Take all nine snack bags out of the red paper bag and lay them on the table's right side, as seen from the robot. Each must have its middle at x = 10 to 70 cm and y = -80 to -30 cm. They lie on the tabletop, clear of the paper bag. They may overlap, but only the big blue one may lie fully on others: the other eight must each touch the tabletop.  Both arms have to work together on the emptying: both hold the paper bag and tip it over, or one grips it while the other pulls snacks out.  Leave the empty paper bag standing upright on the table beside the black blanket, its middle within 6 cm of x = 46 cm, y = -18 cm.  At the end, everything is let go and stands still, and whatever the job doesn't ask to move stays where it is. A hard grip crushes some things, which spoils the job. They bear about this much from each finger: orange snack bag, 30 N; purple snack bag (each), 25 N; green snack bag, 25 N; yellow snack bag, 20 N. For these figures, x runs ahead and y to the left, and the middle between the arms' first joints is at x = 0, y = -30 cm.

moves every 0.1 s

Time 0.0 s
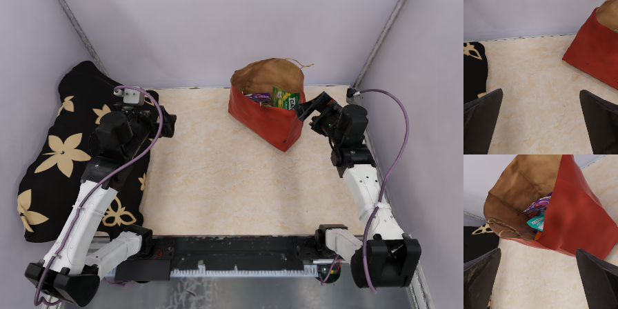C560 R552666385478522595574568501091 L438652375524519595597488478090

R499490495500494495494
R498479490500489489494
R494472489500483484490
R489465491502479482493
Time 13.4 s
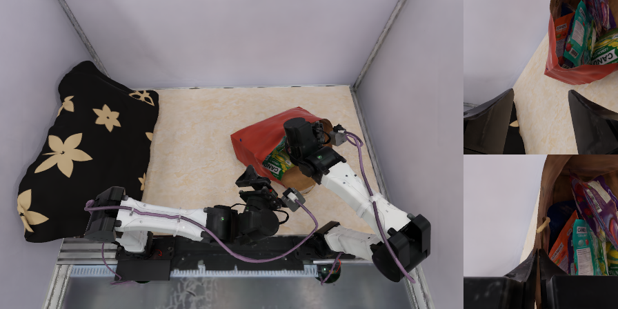C560 R547675378535538586527583452004 L512667330537514592554577466063

R511494500501504495496
R510494500502504496496
R509494499502504497496
R508495499502503498497
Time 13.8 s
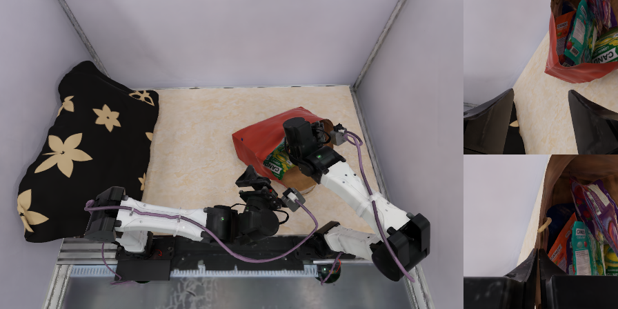C560 R549675378538537585529582451004 L512667330537514592554577466063

R505494499
R502495500
R500495500
R500495500
R500495500
R500495500
R500495500
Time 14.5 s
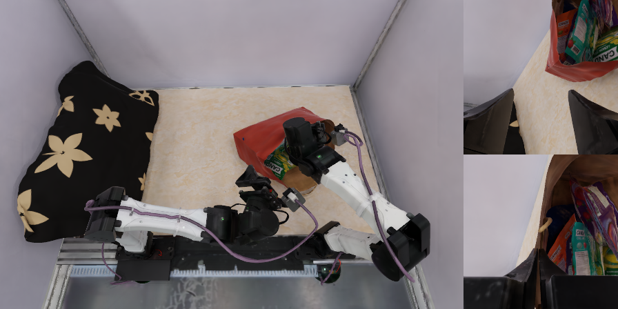C560 R550675378540537584530582450004 L512667330537514592554577466063

R500495500
R499495500
R498495501
R497496501
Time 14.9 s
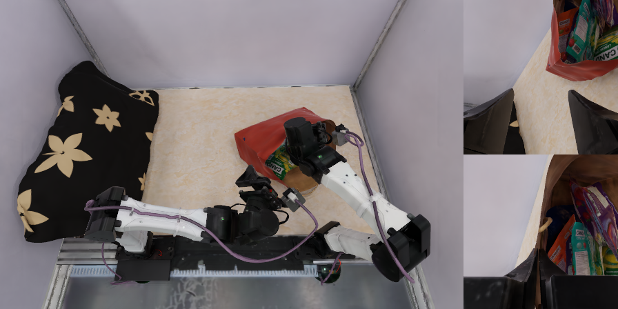C560 R550675378540537584530581450003 L512667330537514592554577466063

R497496501
R497496501
R497496502
R496496502
R496496502
R498498502501500501535
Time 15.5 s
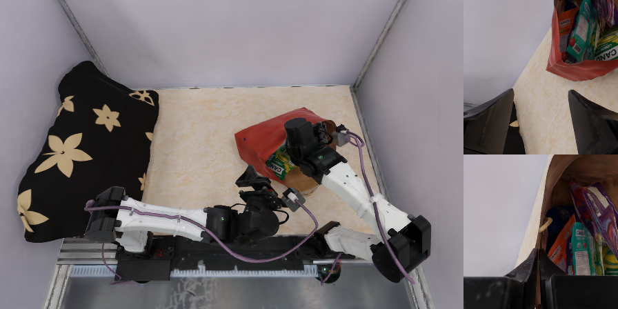C560 R551674378540536584529582450006 L512667330537514592554577466063

R500500501500500500535
R499503502497494503529
R494519501489484505500
R490524503486478508500
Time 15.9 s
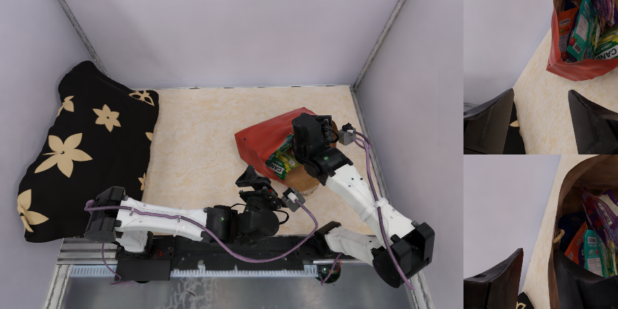C560 R555669379540532586525586456038 L512667330537514592554577466063

R483526503485472510500
R476529503485468511500
R471531502484465512500
R469532501485466512500 L510503511500499500500
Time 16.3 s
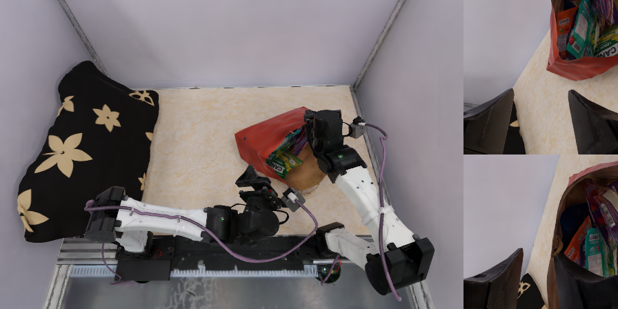C560 R557669381523538590523587457038 L512667330537514592554577466063

R467533499484467511500 L520505522501497500500
R466532497485468511500 L528507532501496500500
R466533497484468511500 L530510539502495500500
R467531497484468512500 L529508541502495499500
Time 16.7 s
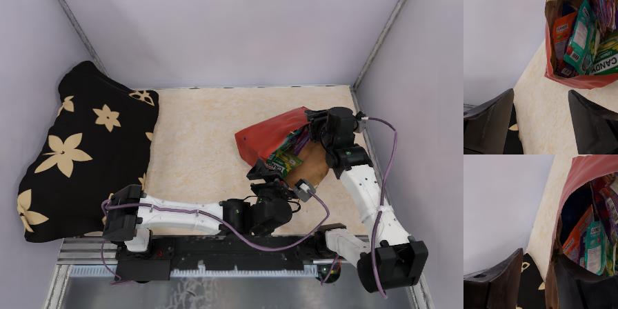C560 R556671383506543590524587457038 L520670338533514593553579469063

R467528496485469512500 L528504538502496497500
R468524495486469513500 L526503539502497496500
R468521494486468514500 L523505541502498497500
R469520493487470514500 L518506538502498497500
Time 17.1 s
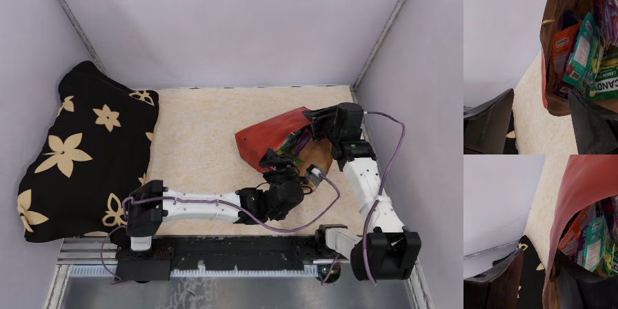C560 R555673385489547588524587457038 L528673349530513595555579472063

R470519491488474512500 L513507537502499498492
R472517488489479510500 L509507533501500497492
R473515487490482508500 L506505530501500497494
R475514488490484507500 L505502525501500497500
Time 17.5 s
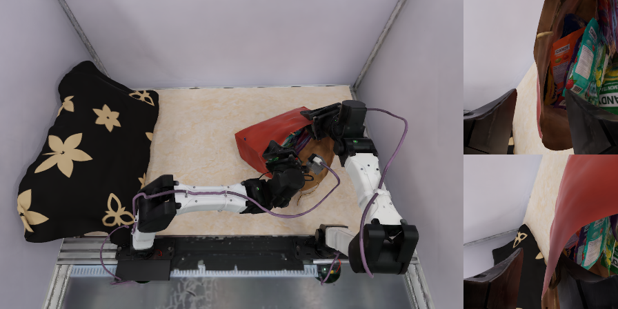C560 R553674385481547586525587458038 L530676358529513595555579473056

R476515488490485507500 L504502522501500497490
R477515488490486507500 L502503518501501497490
R478514488490487507500 L501504517501501497493
R481513487491489507500 L499504516
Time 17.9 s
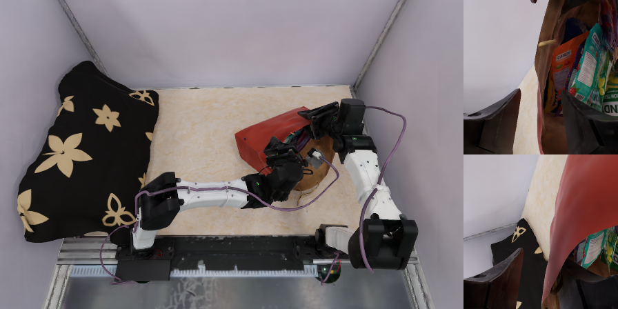C560 R551675386475549583526586457038 L530676362530513595556578472047

R484511487492491506500 L499506515
R488509487494493505500 L498509514
R491507490495495503500 L498511514
R495505494497497502500 L498511513
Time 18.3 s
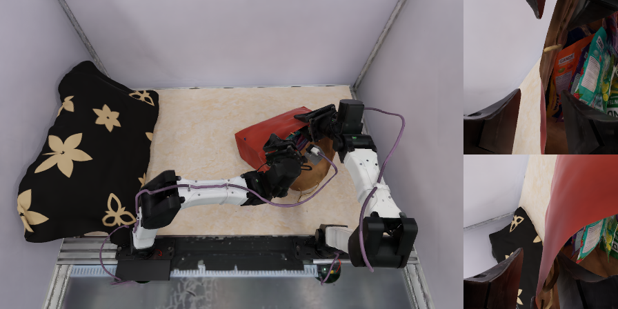C560 R548677383468552579525585454038 L530676365530512595557577473047

R498504497 L497511511
R500502499 L497510508
R501502500500501500461 L498509506500499500460
R501502501500501499461 L497509506500499501460
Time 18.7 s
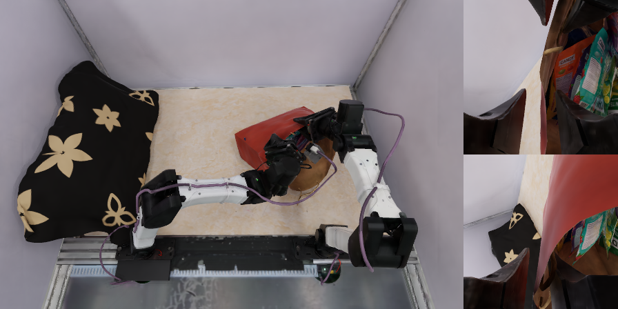C560 R547678382467553578525585453014 L530676366530512595557577473020

R501502501500501499476 L497510506500499501466
R501499502 L497509506500499501494
R502500502 L497509505500499501495
R501499502 L497509505
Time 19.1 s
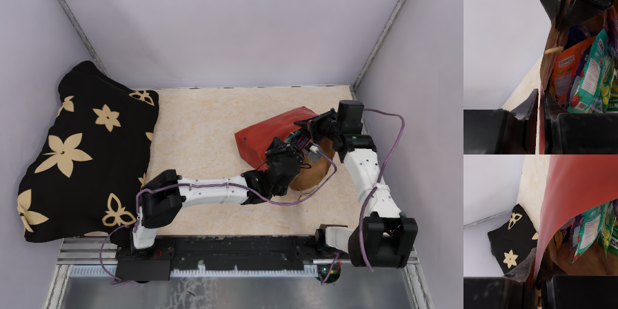C560 R547678382467554578525584452005 L530676366529511595559576473005

R501500502 L497509505
R501500502 L498509505500500504496
R501500502 L498509505500500505496
R501500502 L498508504500500505496
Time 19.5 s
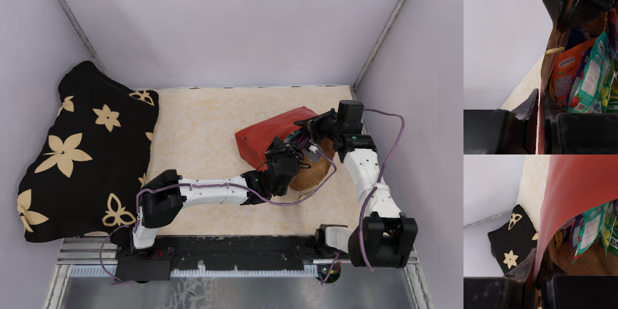C560 R548678382467554578525584452005 L530676366529509595561575474004

L498509504499500505496
L497509503499500505496
L497509503499500505496
L497509503499500505496
L497509503499500505496
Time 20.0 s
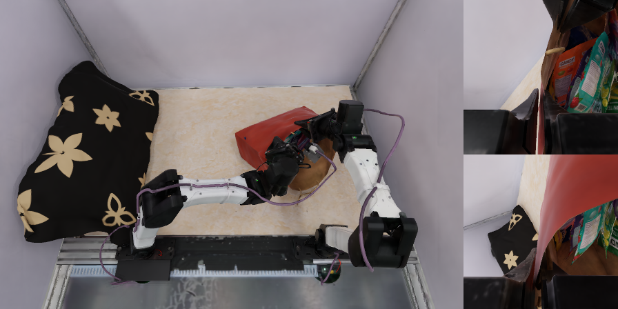C560 R548678382468554578524584452005 L531676367530509595561575474004

L498508503499500505496
L497508503499500505496
L497508503499500505496
L497508502499500505496
L497509502499500505496
L497508502499500505496
L497508502499500505496
R500486500501500501496 L497493502500500507496
R499472499502501503496 L496478501500501508496
R497458500505504505496 L494463503503503510496
R495444501508506508496 L491449505507505513496
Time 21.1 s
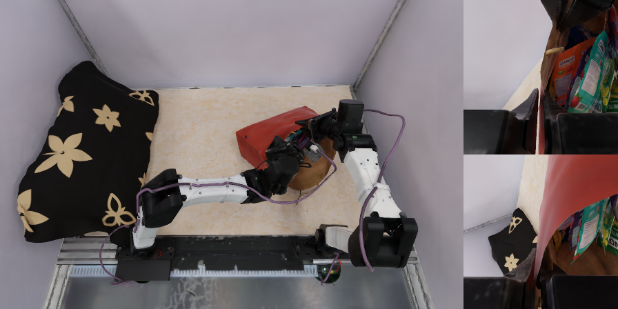C560 R549678383471555578523583450004 L531676367532510594558577472005

R485436504515508510496 L480441510513508514496
R475427507522509512497 L470434512518510514496
R474429504523505510497 L472437507517508510495
R470425505528505511497 L468433508520510507494
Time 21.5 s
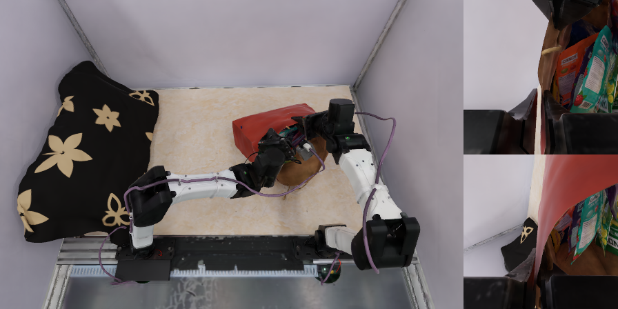C560 R545675385477552583513586450003 L526672372539509592545585472007

R480430502526503508497 L479438504517507503494
R475430504528506508497 L472439508520509503494
R479431503526503507497 L478440504518507501494
R472428505530505506497 L470437508522510501494
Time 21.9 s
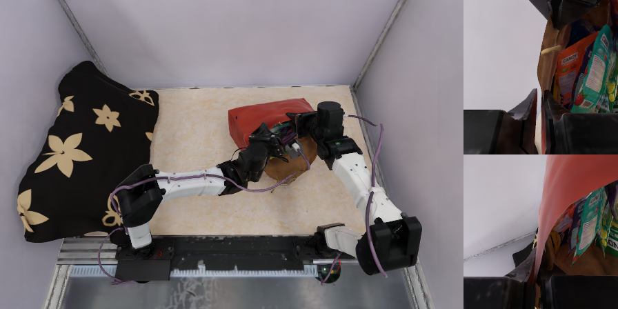C560 R541673388484545588507589456003 L520671376547505588538589474007

R477428503528502506497 L477436503520507499493
R472425505532505506497 L470434507524509499493
R477428503529501506497 L478435503521507498493
R481431502527500506497 L481438501519505497493
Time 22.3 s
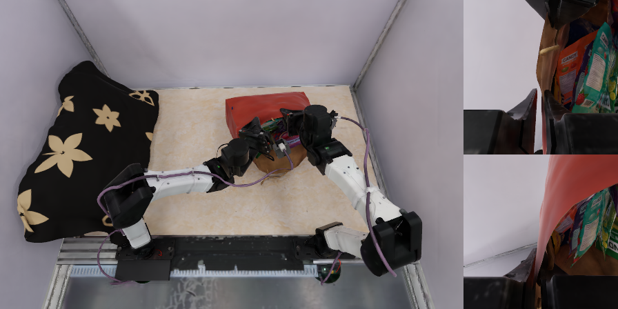C560 R536670390492535593504594465004 L515668379556500583533592478008

R476432504528501506496 L478438503521506496493
R471432505529502506496 L472439506523507495493
R466432507531503506496 L466439508524507495493
R472434505528501507495 L473440503522505495493
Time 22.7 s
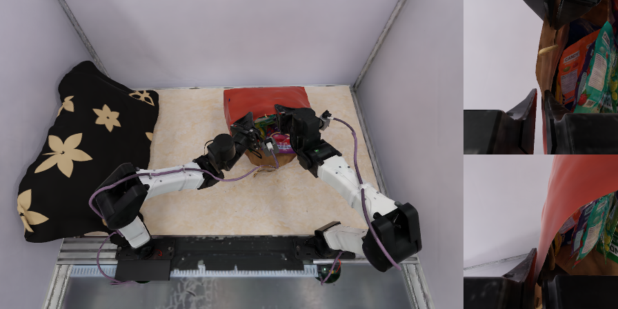C560 R531667392499525597504597475006 L510667383563495578530594482008

R476437503526500507494 L477442501521504494492
R478438501525500507494 L480443499520504493492
R478439500524500507494 L480444499520504492492
R478441500523499507493 L480445498519503492492
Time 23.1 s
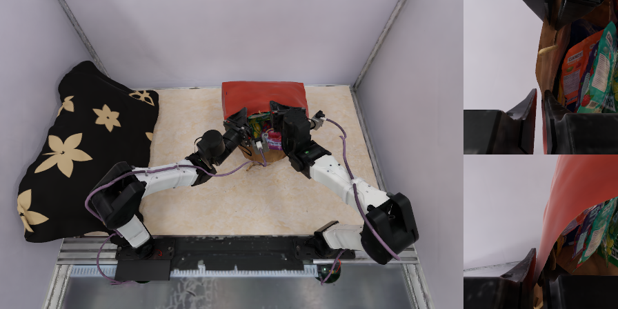C560 R528665394504517598505598483008 L506665386568490573529595486008

R480442499522498508493 L482446496519502492492
R481443498521498508492 L483447495518501492492
R481444498521498508492 L483448495517501493492
R481444498521498508492 L483448495517501493492
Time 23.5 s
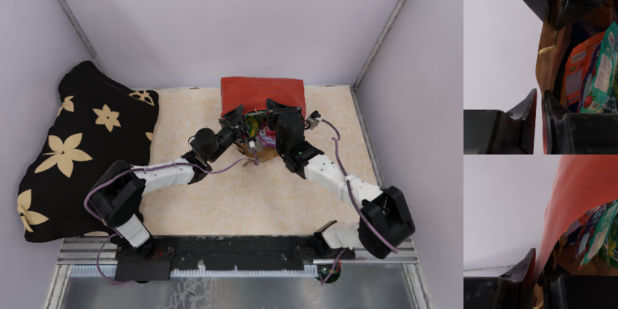C560 R525664395507511599506599488009 L503665388571486570529595489008

R483446497520497508492 L485449494516500493492
R486447496518496509492 L488449492515499493492
R488448495516495509491 L491450490514498492492
R489448495515495509491 L491450489513498492492
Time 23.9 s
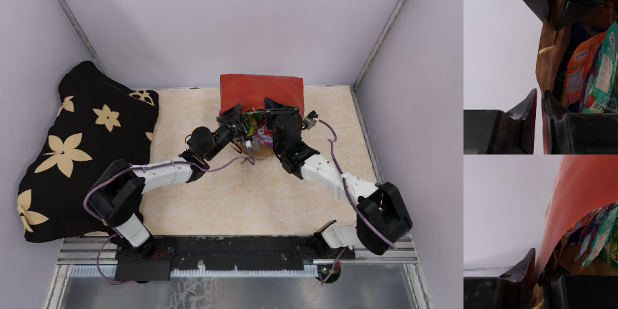C560 R524663395509508599506599492009 L502664389572485568528595490008

R489448495515495509491 L491450489513498492492
R489448495515495509491 L491450490513498492492
R489449495515495509491 L492452490513498492492
R491450496514496509491 L493453491512498491492
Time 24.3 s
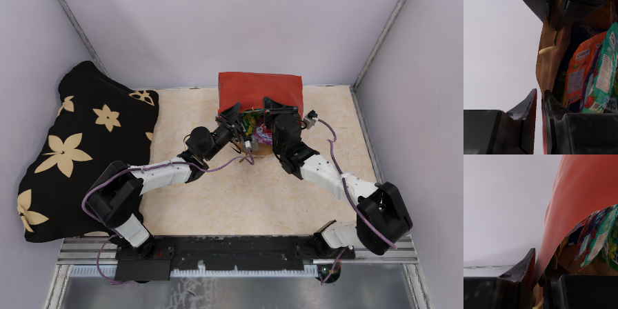C560 R522661395507504600506600495009 L500661388571483568528596494008

R493454496513496509491 L495458491510499491492
R495461497511497508491 L497464493509499491493
R498469497509497507491 L499472495507500493493
R501477498506498506491 L501480497505501494493
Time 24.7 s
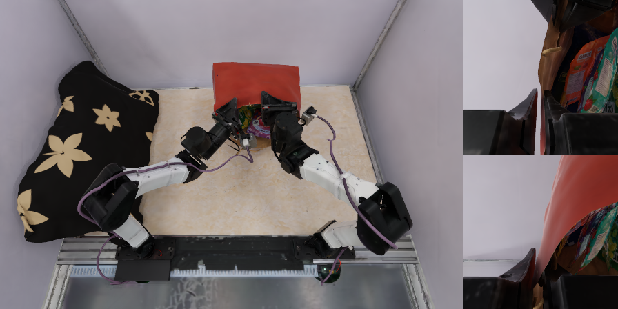C560 R520655395505499600503600501008 L498655388568476569532595501007

R502484498504499505492 L503487498503502496494
R503488498503500504492 L504491498502502497494
R503491499502500504492 L504493499
R503493499502500503493 L503496500
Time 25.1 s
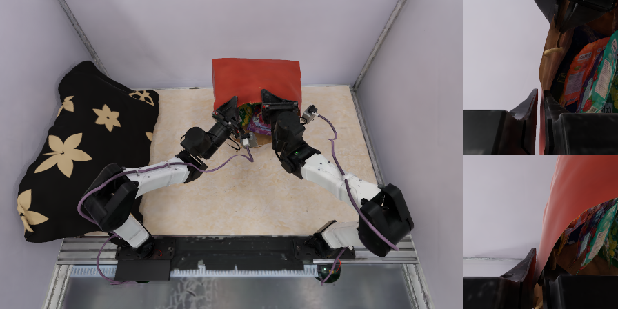C560 R521651394504496600501600504007 L499652387568473568535594503006

R502496500 L502498501
R501498501
L501502501
L501503501
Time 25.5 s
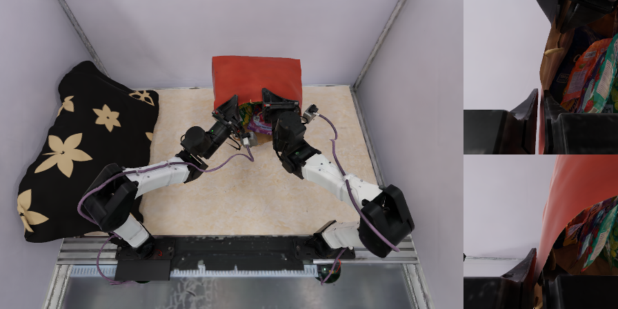C560 R521651394504496600500600504007 L499651387568472568535594503005

L502504501
L501504501
L502504500
L502504501
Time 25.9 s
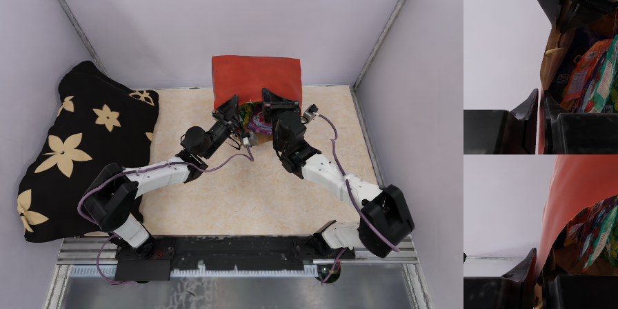C560 R521651394504496600500600505007 L499651387568472568536593503005

L502504500
L501504501
R501501501504501500494 L502504502503501501496
R502501501507502500494 L502505502506502501496
R503501501511503500494 L504506503510503501496
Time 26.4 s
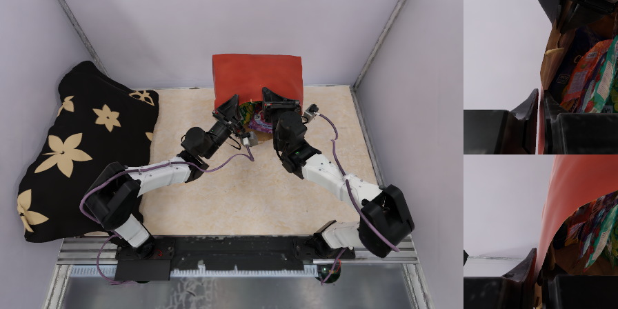C560 R521649394504493600499600507006 L499650387568468566538592506005

R504504501513504500494 L505509503512504503496
R505508502514504500495 L506513504512504504496
R506511501514505499495 L507515504512504504496
R509510501513504499495 L510515503511503504496
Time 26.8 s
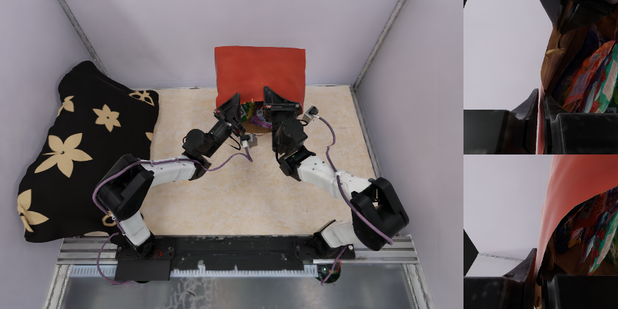C560 R522650395507481598499598519005 L500652389569460560539591515004

R511509501512503499495 L512513502511502504496
R524507504511502499495 L525511504510501504496
R535506506511501499495 L535509508509499504496
R529505504508500499495 L531508506506499504496
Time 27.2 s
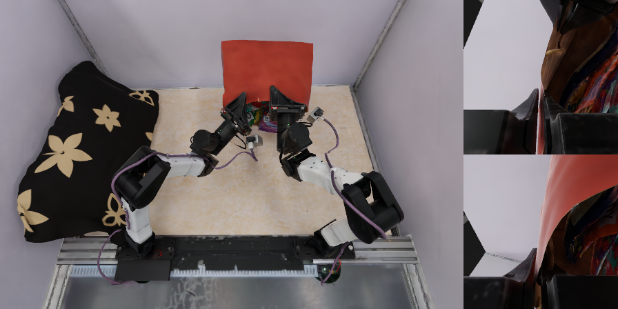C560 R529650397508471595500596529005 L507653391570453554541588524004

R532508505506499499496 L534511506503498504496
R534511507504499499496 L536514507501497505496
R540515509 L542516509500498505496
R546524512499500499497 L549525512496498506496
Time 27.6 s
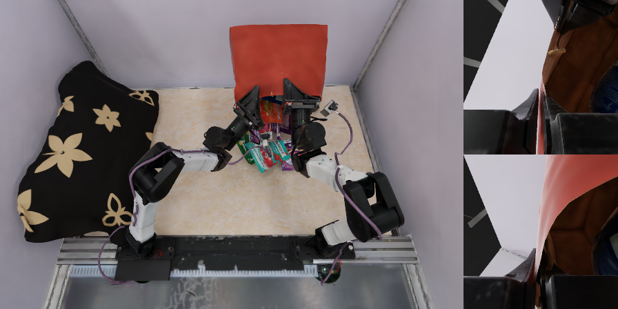C560 R538643397505458590499591543003 L516647392568444548542583537004

R548536515494501499497 L552536515493499507496
R544544517490502500497 L548543517489499508497
R547552521487502500497 L551550520487498509497
R549557524485502501497 L553554521485497510496
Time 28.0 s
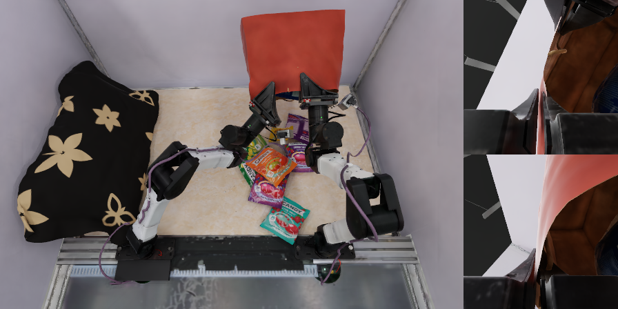C560 R550638397500447585501585553003 L528643391565437543545577545004

R540559524483502502497 L544555522483498511497
R540562525481503503497 L543557524482497512497
R542561528481503504497 L546556525483497512497
R538559527481504504497 L541554525483498512497
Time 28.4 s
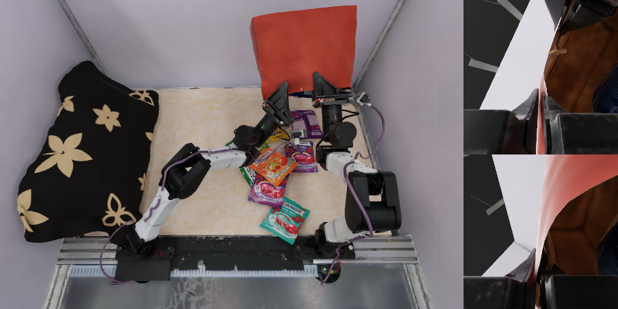C560 R559639398498445583501583555003 L538645392563435542546575548004

R543560530481503504497 L546556528483497512497
R532557534481503505497 L535554531483497512497
R528554535483503505497 L531550533485497512497
R519553537483504505497 L521550535485498513497
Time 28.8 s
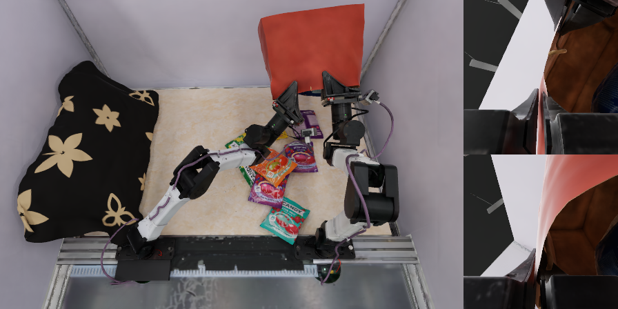C560 R566640401495444582501583556003 L544646395562434543546574549004

R515552538483505506497 L517548536485498513497
R513549539483506506497 L516545536485500513497
R513548540483507506497 L515544538485501513497
R510547542482508506497 L511543539485502513497
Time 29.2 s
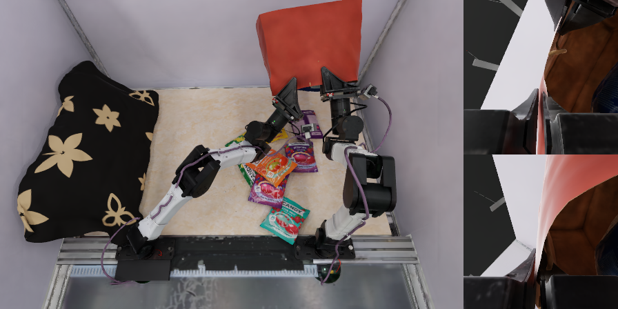C560 R565639405494442581500581559003 L544646399561433542544573552004

R508547541482508506497 L510543539484502513497
R509548539481509506497 L510544536483503513497
R510550537480509506497 L511545535482503513496
R511553536479509506497 L512548534482503513497
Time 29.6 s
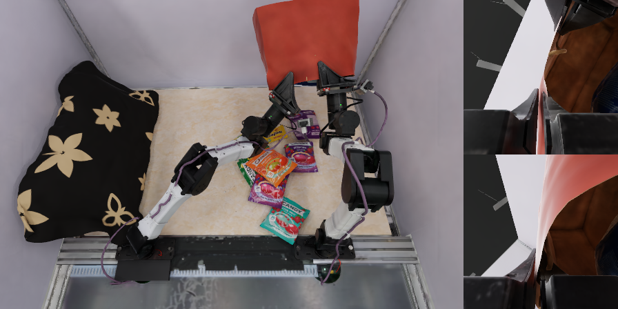C560 R562637408494439579499579561003 L541644402561432541544572554004

R511553536478510506497 L512548534481503513497
R510552537478510506497 L511548535481503513497
R510553538478510506497 L511548535480503513497
R509553538478509506497 L511548535480503513497
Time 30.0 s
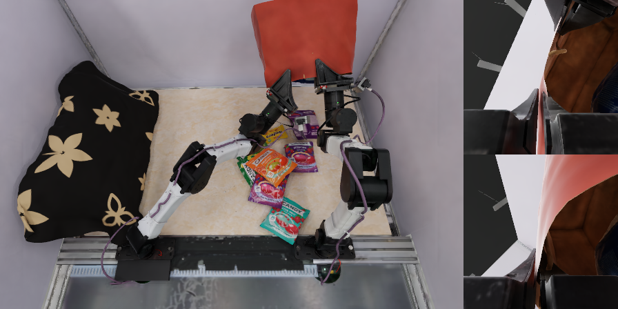C560 R561636410494439579500579561003 L539643404561431540545571554004

R511554536478509505497 L513549533480503513497
R513554533478509505497 L515549531480503513497
R515554531478509505497 L517549529480503513497
R515554531479509505497 L517549528480502513497
R515554531479509505497 L517549529480502513497
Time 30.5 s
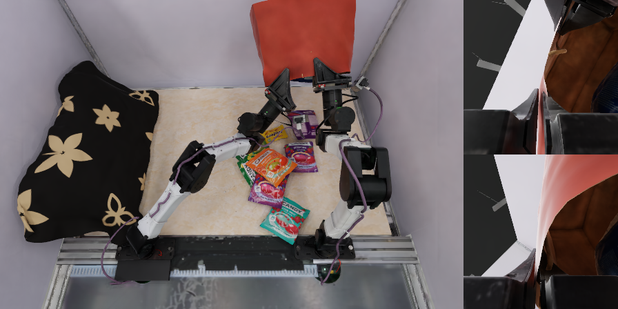C560 R560637411495439579500580561003 L539643405561432540545571554004

R515554531479508505497 L517549529480502513497
R515552529479508505497 L517548527481502512497
R513547525481507504497 L516544523482501511496
R510539520483506502497 L514538517486501509497
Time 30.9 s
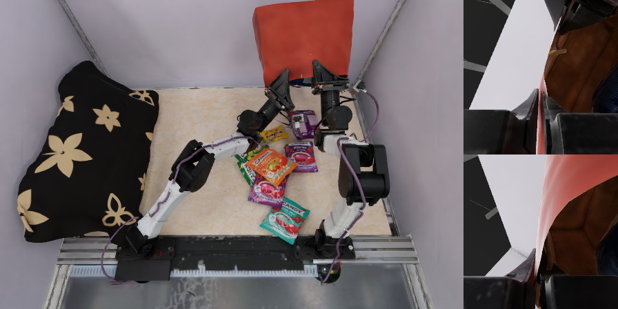C560 R561643415499446584499584554003 L540648409565438544543578546004

R509531515487505501497 L513531512489500508497
R508523509490505501497 L512524507493500508496
R507516506493504500497 L510518504496499507496
R505509503496503500497 L507513503498499506496
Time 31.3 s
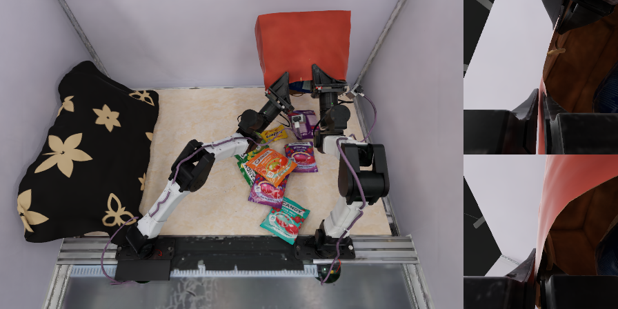C560 R563650418502455589498589545003 L541654412567444549540583539004

R503503501 L505507501500499504496
R500498499 L504502499501499503496
R500496498 L503501498502499502496
R500495498 L503500497502500502496
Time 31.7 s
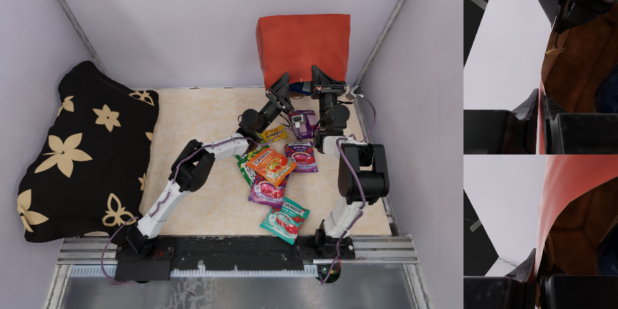C560 R563651419503457590498590544003 L541655413568446550538584539004

R500495498 L503500497
R499495498 L502500498
R499495498 L502500498
R499495498 L502500498
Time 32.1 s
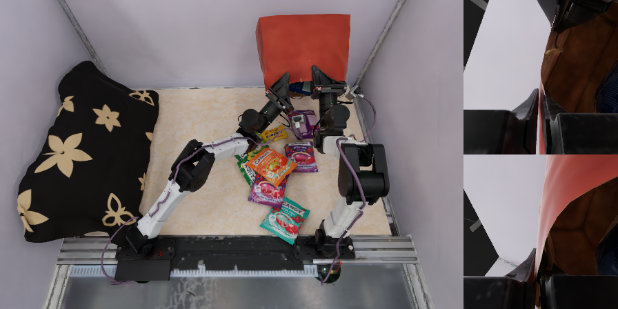C560 R563651419503457590498590544003 L541655413568446550537584539004

R499495498 L501500498
R499495498 L502500498
R499495498 L501500499
R499496498 L501500499
R499496498 L501500499
R499496498 L501500499
R499496499 L502500499
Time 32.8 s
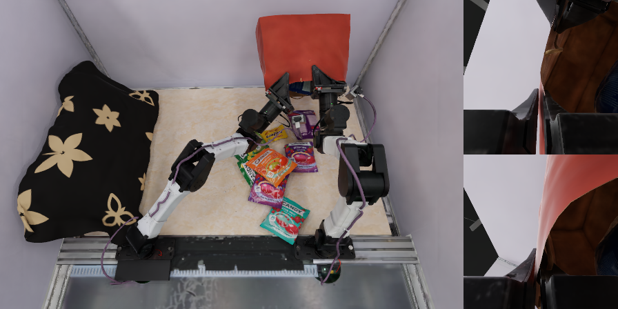C560 R563651418503456590499590544003 L541655413568446550537584540004

R499497499
R500497499
R500497499 L502500499
R500497499
R499498499
R499498499
R499498499
R500498499
R500498499
R500498499
R500498499
R500498500500499500537
R500498500500499500537
R499498500500499501530
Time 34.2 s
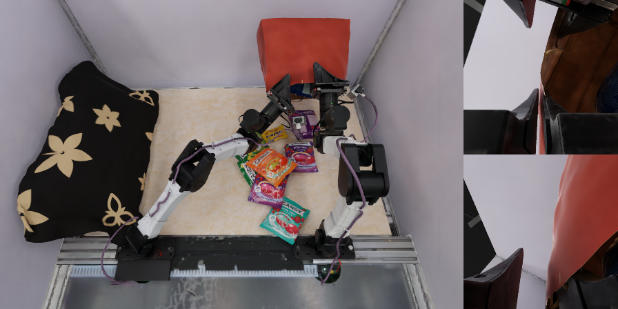C560 R563649418503453588504588547039 L543657413570449550535585538004

R500503502497497504500 L496493499502500497496
R500503502497497505500 L495492499502499497496
R500503502497497505500 L495493499502499497496
R500503502497497504500 L495493499502499497496
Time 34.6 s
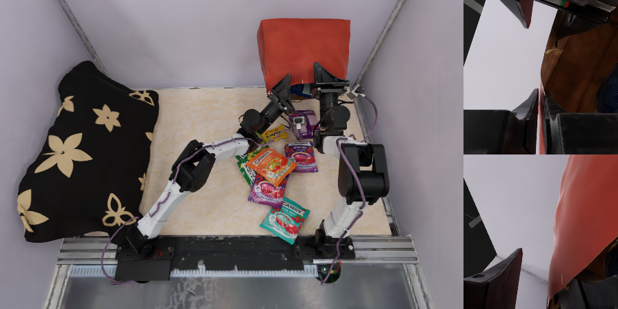C560 R563649418504453588503588547040 L543657413570449550535586538004

R499510489494498503511 L495493499502500497496
R498517475490499502511 L495492499502500497496
R497522467488499501507 L495491499502500497496
R494531465485499501513 L491485501497499496496
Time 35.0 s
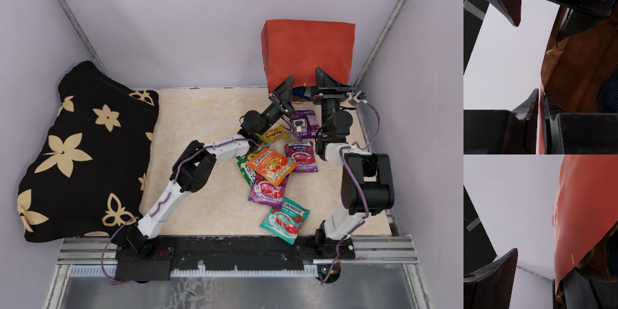C560 R564650410504458591501591542053 L545657410572449547536585539004

R491539468482499501512 L487482506491497496496
R490543477482499501509 L486483509489497497496
R488552482478500501514 L483478511485496498496
R485554485478500501514 L480471510483496498496
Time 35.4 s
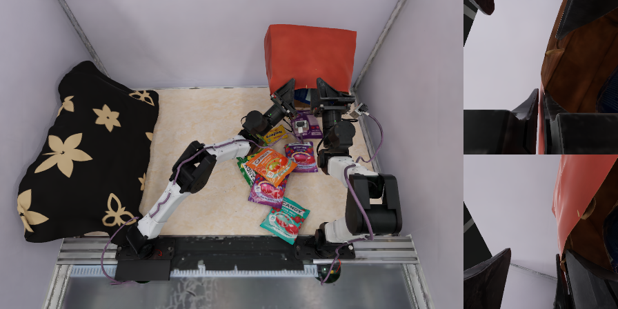C560 R562654401505467594500594533072 L547660411574455550534589530004

R485555486477500500510 L478465508484496497496
R488558490476500500515 L478458504487497495496
R492563496475501499514 L477450499491498492496
R493568499474501499510 L477447497493498491496
